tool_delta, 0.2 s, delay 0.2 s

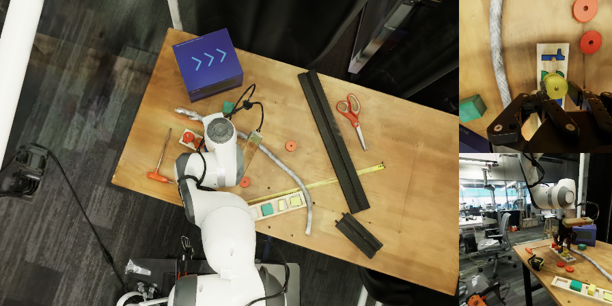R -25 1323 230, 0 100 1, -47 0 -88, 35. Camera 1374, 0 99 17, 100 0 0

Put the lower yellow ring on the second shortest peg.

R498498502500500500485
